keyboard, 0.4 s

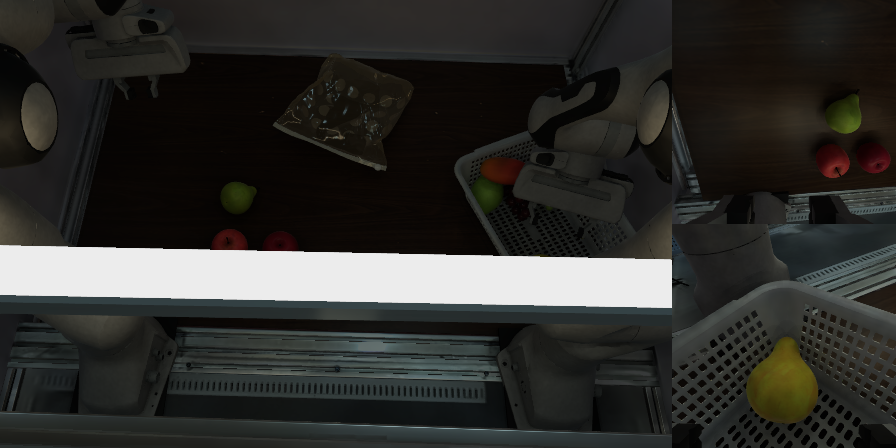R 453 1031 521, -16 73 -67, -91 16 39, 76. L -338 877 708, 11 88 -46, 99 -12 1, 27. Camera 1150, 2 89 45, 100 -2 0

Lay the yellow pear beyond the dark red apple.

-
